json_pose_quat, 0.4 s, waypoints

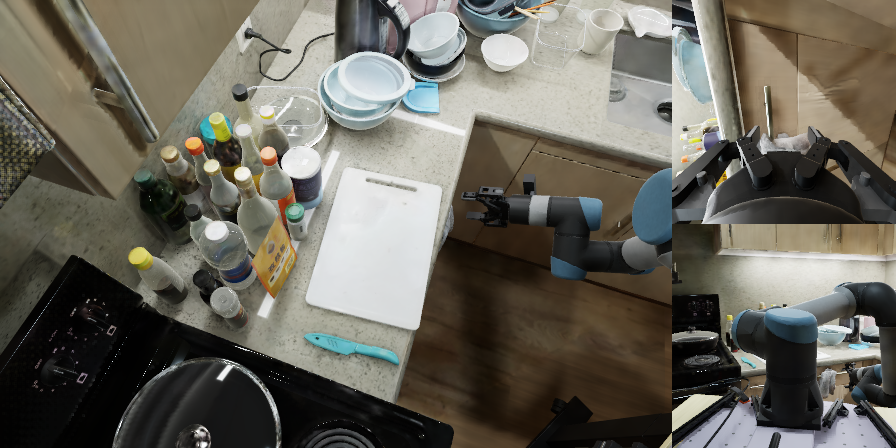R 715 -204 -93, 79 45 -41, -37 -16 -91, 75. Camera 495 427 901, 36 -29 -88, -64 -76 -1
{"arm": {"position": [0.715, -0.204, -0.093], "rotation": [0.476, -0.716, 0.437, -0.264], "gripper": 0.075}}

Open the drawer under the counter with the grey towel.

{"arm": {"position": [0.726, -0.211, -0.092], "rotation": [0.478, -0.723, 0.418, -0.273]}}
